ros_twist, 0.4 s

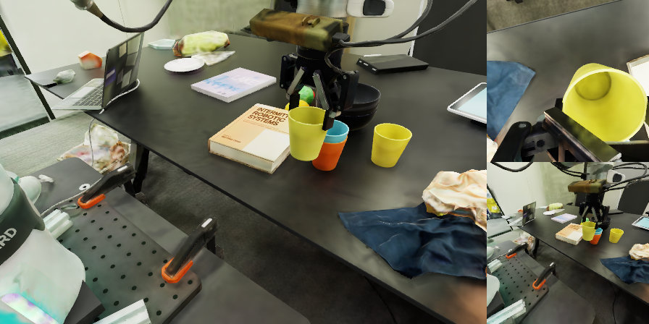R 474 -95 171, -3 1 -100, 20 98 0, 78. Camera 40 -310 412, 61 53 -58, 65 -76 -2

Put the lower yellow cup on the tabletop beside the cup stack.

twist: {linear: {x: -0.043, y: -0.003, z: -0.108}, angular: {x: 0.00, y: 0.00, z: -0.05}}
gripper: {position: 0.038}
